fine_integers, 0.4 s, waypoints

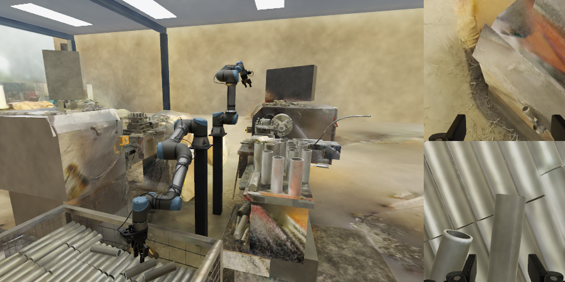R -39 -1163 529, -6 -9 -99, -89 45 2, 56. L 235 838 1406, 36 31 -88, 70 -71 3, 87. Camera 615 -2063 1384, -27 94 -22, 96 28 0
-3886,-116322,52916,15942,-25908,632,5624,23476,83811,140639,-26793,-11116,-7014,8747

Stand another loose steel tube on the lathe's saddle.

-3948,-116089,52641,15951,-25918,580,5576,23480,83806,140639,-26788,-11141,-7013,8752
